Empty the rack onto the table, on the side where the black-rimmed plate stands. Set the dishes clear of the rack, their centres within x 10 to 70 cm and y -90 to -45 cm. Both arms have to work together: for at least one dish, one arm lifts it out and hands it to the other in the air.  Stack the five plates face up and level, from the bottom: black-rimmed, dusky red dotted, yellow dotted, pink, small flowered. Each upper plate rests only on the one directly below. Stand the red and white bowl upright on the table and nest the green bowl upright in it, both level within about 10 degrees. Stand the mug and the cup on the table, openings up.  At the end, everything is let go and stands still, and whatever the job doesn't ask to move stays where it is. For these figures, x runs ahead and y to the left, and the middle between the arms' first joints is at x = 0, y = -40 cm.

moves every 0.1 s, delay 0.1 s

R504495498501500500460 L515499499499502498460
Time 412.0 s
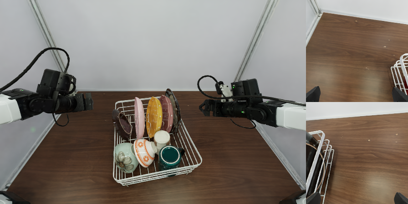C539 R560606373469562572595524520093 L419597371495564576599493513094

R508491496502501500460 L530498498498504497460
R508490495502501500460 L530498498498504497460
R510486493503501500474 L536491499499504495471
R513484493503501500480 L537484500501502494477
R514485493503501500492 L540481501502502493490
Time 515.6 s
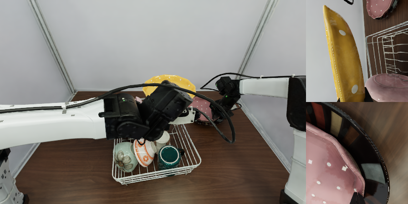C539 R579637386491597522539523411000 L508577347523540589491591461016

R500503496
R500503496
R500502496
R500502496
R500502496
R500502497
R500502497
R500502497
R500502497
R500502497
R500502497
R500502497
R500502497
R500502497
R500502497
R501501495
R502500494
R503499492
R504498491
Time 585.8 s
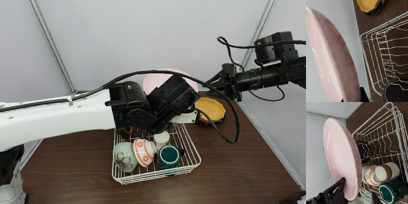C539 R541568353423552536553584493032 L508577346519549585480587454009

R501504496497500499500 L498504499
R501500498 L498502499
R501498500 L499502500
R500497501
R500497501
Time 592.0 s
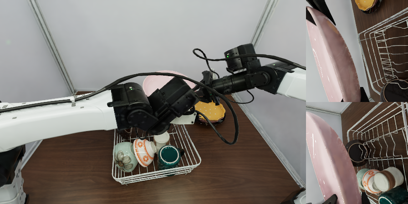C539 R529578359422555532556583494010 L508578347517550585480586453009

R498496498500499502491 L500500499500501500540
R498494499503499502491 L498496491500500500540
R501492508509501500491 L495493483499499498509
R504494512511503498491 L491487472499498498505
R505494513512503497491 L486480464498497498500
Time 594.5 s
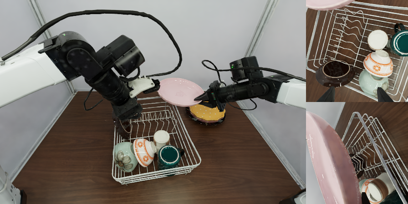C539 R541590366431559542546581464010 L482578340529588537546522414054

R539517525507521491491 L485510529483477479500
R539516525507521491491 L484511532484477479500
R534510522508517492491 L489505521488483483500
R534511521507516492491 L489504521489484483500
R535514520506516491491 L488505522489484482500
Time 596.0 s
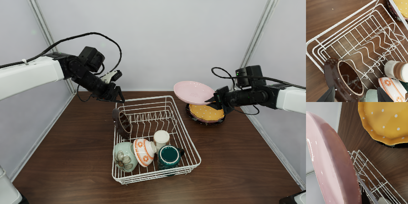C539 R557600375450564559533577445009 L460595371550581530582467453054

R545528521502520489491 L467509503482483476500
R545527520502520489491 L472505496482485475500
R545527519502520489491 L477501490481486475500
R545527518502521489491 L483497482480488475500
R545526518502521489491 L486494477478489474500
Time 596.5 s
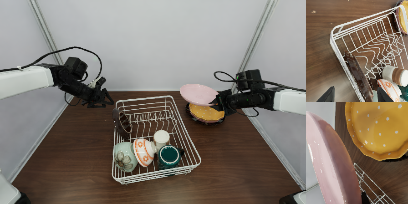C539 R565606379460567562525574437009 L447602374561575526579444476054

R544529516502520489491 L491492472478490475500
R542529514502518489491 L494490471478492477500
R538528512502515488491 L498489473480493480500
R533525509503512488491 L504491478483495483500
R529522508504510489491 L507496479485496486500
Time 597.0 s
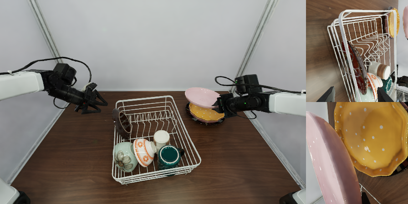C539 R570613383468570564517571431009 L443602369573566521568427494054

R527520506505509489491 L509499482486496489500
R527520506505509489491 L510499485488497490500
R527519506504508489491 L510497487490497491500
R527519506504508489491 L511498487490497491500
R526518505504508489491 L512499486490498491500
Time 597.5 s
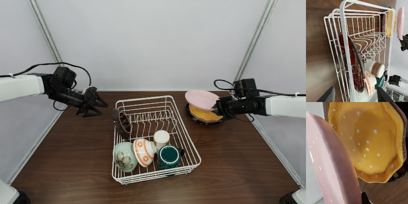C539 R571617383469570564516571431009 L444604367576562518563422503054

R526516504504508489491 L510497488492498492500
R526513504504508488491 L507495489493498493500
R526511504504507488491 L504494490493498493500
R526511504504507488491 L503493489493499494500
R525511504504507489491 L503493488493499494500
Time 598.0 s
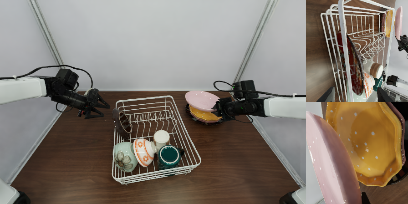C539 R571619383469570565516571431009 L446605367577561517561421505054

R525511504504507489491 L503494488493499494500
R524510503504507489491 L502495489494499495500
R520505504503506490491 L501497492495499496500
R515500505503505492491 L500499496497500498500
R510498505503503494491 L500501498
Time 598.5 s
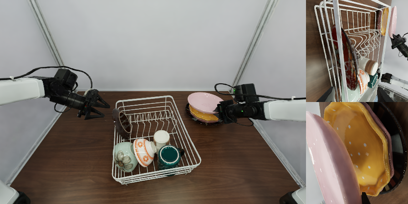C539 R575622383476570567518571432009 L447603364580558516557418509054

R506498503502502496491 L499502498
R503499501 L499503499
L499502500
L499502500
hold
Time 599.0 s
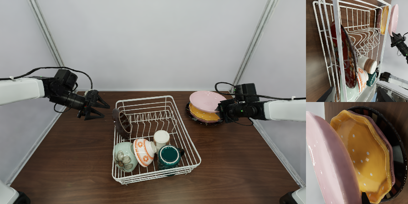C539 R578622385481569569520572433009 L447603363581557514556418510054

R499500499
R499501498
R499500499
R498501498
R499500499
R499501499
hold
R499501499
R499500499
R500505499499501501491 L500501501500499501468
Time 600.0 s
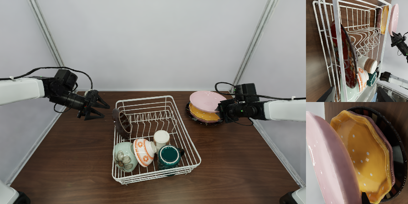C539 R578622385481570569520572433009 L447603363581557514557418510054

R500509500498502500491 L500501501500499501468
R501514501498502500491 L508506503500499500479
R501517502498503499491 L514510505
R501514502 L515510506
R501509503500503500491 L517510508
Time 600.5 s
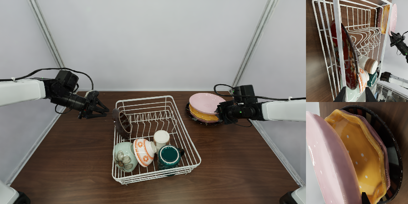C539 R578625384482572567520570431009 L449604363581557514556418510023

R501505504501503500491 L515511510
R500504504502503500491 L513513510500497501500
R500505503501503500491 L512513509499497501500
R500505503501503500491 L511511509500497501500
R501504503 L510510509
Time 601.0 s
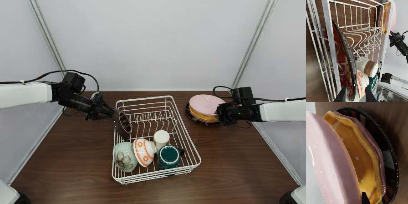C539 R578627384483572567519569431009 L454607364581557514556418509023

R501504503 L510510508
R501504503 L510510508
R500504503 L508509508
R500503503 L506508507
R500502502 L503506506
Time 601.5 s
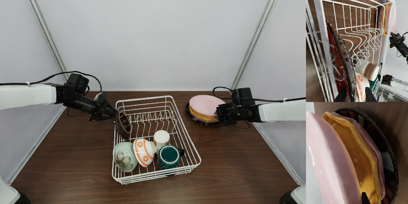C539 R578628385483572567519569431009 L457608364581557514556418509023

R500502502 L502506505
R500502502 L502505505
R500502501 L502505505
R501501501 L502505504
L502503503
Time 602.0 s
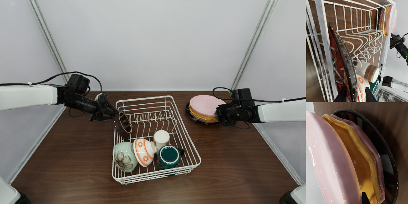C539 R579629385484572568518570431009 L457609365580558515557418510023

L501501502
hold
hold
hold
hold
R499500500497500499516 L500499500500500500477
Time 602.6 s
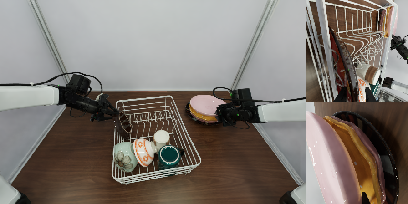C539 R579629385485571568517570431009 L457610366580558516557418511023

R499500500494500498516 L500499500500500500477
R499501500490500497515 L500499500500500500488
R499499501487500496500 L500499500500500500495
R500497500484500495500 L500499500500500500495
R501497497481500494500 L500499500500500500495
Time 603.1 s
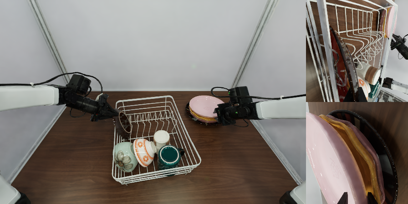C539 R579630386486576563518565426024 L457610366580558516557418511006

R504486487483500495500 L501492501501501499495
R507475477487500496500 L502485502502501499495
R508470472491500497500 L503482503503502498495
R508459472494500497500 L504475503504502498495
R507448479497499498500 L505469504505502498495
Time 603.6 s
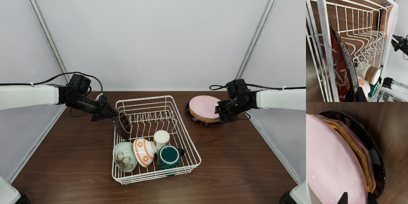C539 R580626382489586551520552417024 L457610366580558516557419512006

R506446484498499498500 L505466505506502498495
R505461486497499498500 L506463504507502498495
R505478486496499498500 L506462502507502499495
R505491486495499498500 L505461500507502500495
R505494489495499498500 L505459499508501500495
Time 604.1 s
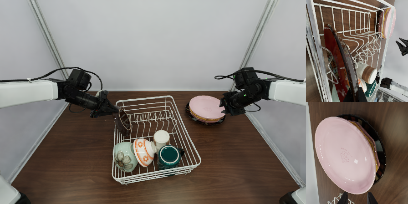C539 R580614379490585552520553417024 L458605367578560516559420512006

R504492492497499498500 L505455499509501500495
R504491493498499498500 L504452498510500501495
R503491495 L505442498511500502495
R503492496 L505434498511500503495
R502494497 L508432498511499504495
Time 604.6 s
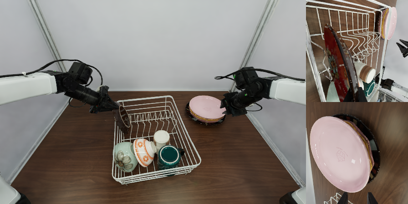C539 R580613377490587549521550416024 L459599367575564517564424510006

R501497498 L509438496509499505495
L508448494507499506495
L505462494505499504495
L503469496504498504495
L502476498503498504495
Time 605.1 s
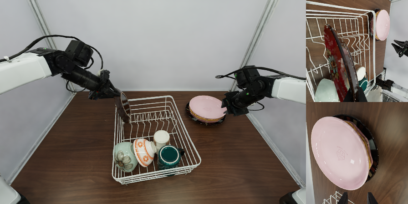C539 R581612376491587548522549416024 L463583367570568522569428504006

L503476500503498503495
L505475501504499502495
L505476501504499501495
L505477501504499501495
L505477501505499501495
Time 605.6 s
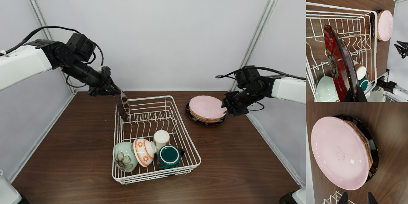C539 R581612376491587548522549416024 L464580366565573523574433505006

L504477501505499500495
L503480501505499499495
L502482502504500499495
L502483502504500498495
L502483503504500498495
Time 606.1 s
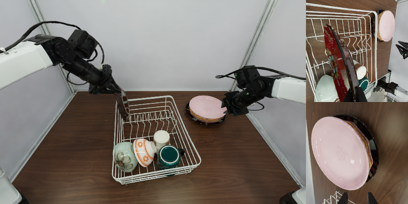C539 R581612376491587549522549416024 L465578366562575523576435506006

L502483502505500497495
L502483502505500497495
L502488501504500498495
L502489501503500498495
L501491501503500498495
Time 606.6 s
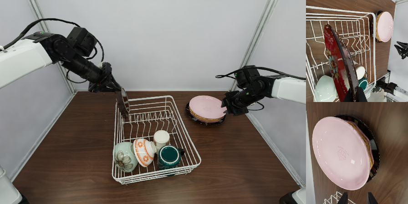C539 R581611377490587549522550416024 L465576366563574524575435505006

L500493501503500498495
L500496500
L500496500
L499497499
L499498498
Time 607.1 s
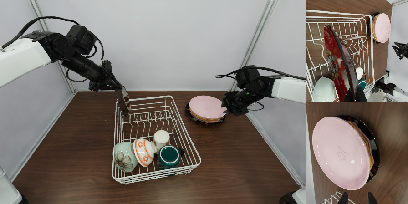C539 R581611377490587549522550416024 L466574367564573526575433503006

L499501498
L499503499
L499505499
L500505500
L500503500
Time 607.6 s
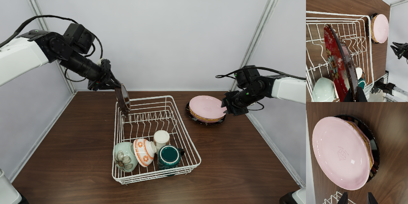C539 R581611377490587549522550416024 L466573366564572527574433502006

L500502500
hold
hold
R497498499500498501518 L504500500503503503495
R494495497501496502518 L508499498506506505495
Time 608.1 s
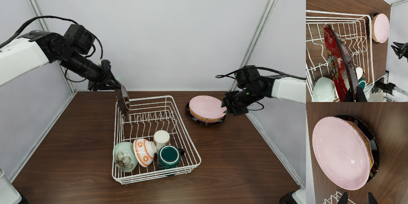C539 R581611377490587549522550416027 L466574366564572527574433502006

R491491495502494503512 L513498498511509509495
R488488493503492504500 L516497498515512512495
R485484491504489504500 L518497499518513515495
R483482489504487505500 L517502500518514517495
R481484488504486505500 L515509501518513520495
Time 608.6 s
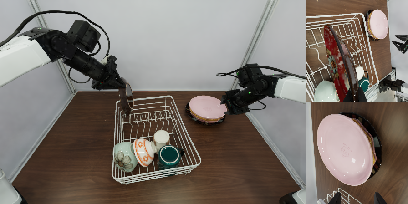C539 R579608376487585551524553419041 L471571364562572529578439485006

R480485486504485506500 L513512502518513522495
R478485485504484506500 L512513502518513523495
R476486483504483506500 L511511503519513523495
R475487482503482506500 L511511503519513523495
R475489481503482505500 L510512503519512523495
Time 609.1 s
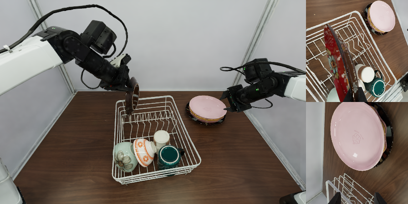C539 R575600374476580556530561426041 L479573361553578533583460460006

R475489481503482505500 L510512503519512523495
R475489480503482505500 L509512504519512523495
R475488479503482506500 L509511504520512524495
R475489479502481506500 L509510505520512524495
R475489478502481506500 L508509505520512524495
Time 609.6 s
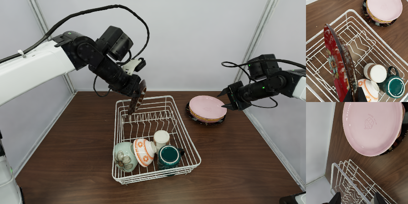C539 R569593371464574557537567436041 L485576358544581539579486440006

R475489478502481506500 L509508506520512524495
R475486478503481506500 L507507506521512524495
R475483479504481506500 L507506506522511524495
R475482479505481506500 L508505506522511524495
R475480479505481506500 L509506507522511524495
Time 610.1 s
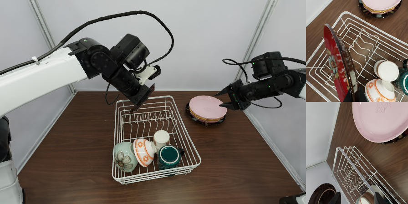C539 R563589367452570553543572445041 L490579355534581547566515427006

R475478479506481507500 L510507509522511524495
R475476479506481507500 L511505510523511523495
R475473480507481507500 L511502510524511522495
R475472480508481507500 L511500509525511522495
R475470480508481507500 L511502508525510523495
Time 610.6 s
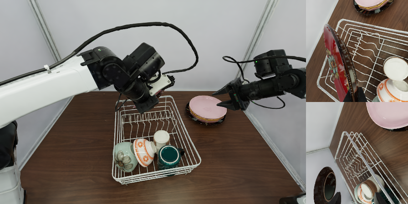C539 R558584362440564548547576456041 L496580352528577557546541421006

R476469480508481508500 L510503507525510524495
R476469479508481508500 L510502507525509524495
R476469479508481508500 L510501507525509524495
R476470477508481507500 L510499508525509523495
R476469477509481508500 L511497507526509523495
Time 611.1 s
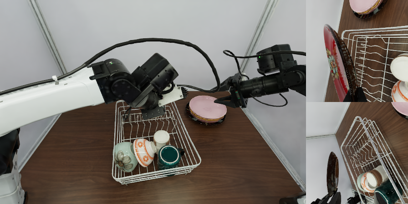C539 R552577358430557543548582468041 L502580350526569568521564426006

R477470478509481508500 L510495507526508522495
R478472479508482508500 L510493506526507521495
R481475482507485507500 L506492507522504516495
R481482486506488505500 L503491508519501514495
R481488490504490504500 L500490509517499511495
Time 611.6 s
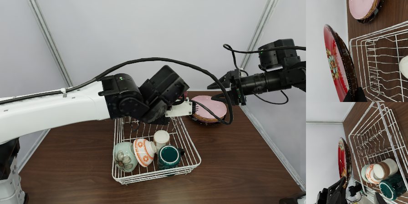C539 R547571354422551536547586480041 L507580348527559576496580440006

R482490493504492504500 L498489509516498509495
R483491497504493504500 L498491508515498508495
R484493499504494504500 L497492506514498508495
R484496500503495503500 L497488505513497507495
R485498501501496503500 L497485505513497506495
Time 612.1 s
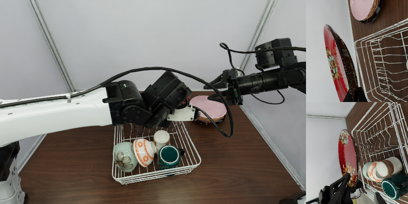C539 R542569353420549534547587485041 L509580348527554580486584448006

R488501501500496503500 L495484506512496504495
R492502502500497502500 L494486507510495503495
R494502502 L492488507509494502495
R494502500 L491489507508493502495
R494502500 L491489507508493502495
